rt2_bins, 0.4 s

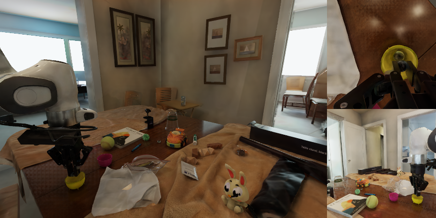R 290 72 56, 0 0 -100, -75 66 0, 18. Camera 213 -468 385, 63 73 -25, 76 -65 0

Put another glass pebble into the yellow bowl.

0 128 128 128 128 128 128 255
